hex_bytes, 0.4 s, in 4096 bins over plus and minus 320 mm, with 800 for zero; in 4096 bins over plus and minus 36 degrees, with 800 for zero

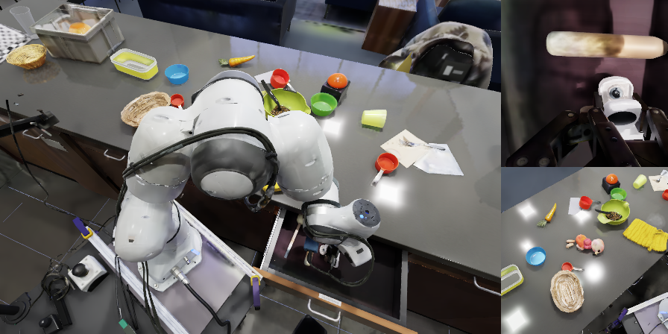R 273 877 225, -1 100 0, 36 0 93, 32. Camera 796, 0 83 55, 100 0 0

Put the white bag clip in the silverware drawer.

8028008338087F58086A3
